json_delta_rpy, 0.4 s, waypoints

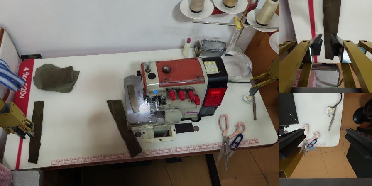R 432 -462 172, 2 0 -100, 0 -100 0, 91. L 412 443 50, 0 -1 -100, 1 -100 1, 20. Camera 9 48 986, 50 -5 -86, -11 -99 0

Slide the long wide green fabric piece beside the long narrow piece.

{"right": {"position": {"x": 0.0, "y": 0.0, "z": -0.3}, "rotation": {"roll": 0.0, "pitch": -0.1, "yaw": 0.0}}, "left": {"position": {"x": -30.1, "y": -152.7, "z": 2.7}, "rotation": {"roll": 0.0, "pitch": 0.1, "yaw": 6.1}, "grip": 0.33}}
